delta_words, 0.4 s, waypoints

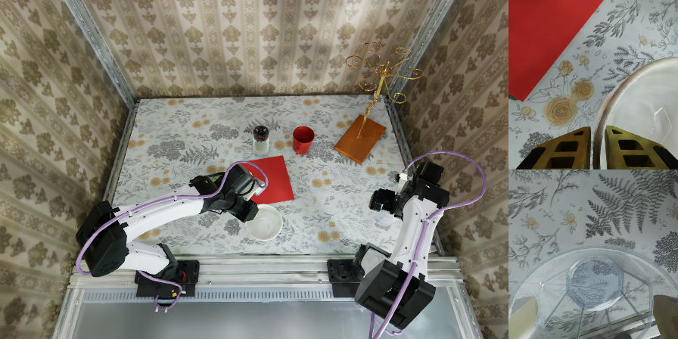R 401 811 320, 10 96 26, 93 0 -36, 81. L -28 834 325, 46 88 9, 71 -30 -63, 8. Camera 933, -2 87 50, 100 2 0

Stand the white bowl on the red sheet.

R left 63 up 8 away 54 tipaway 3 ccw 11 tipright 1 close 6 L right 2 up 12 away 61 ccw 5 tipright 3 close 6
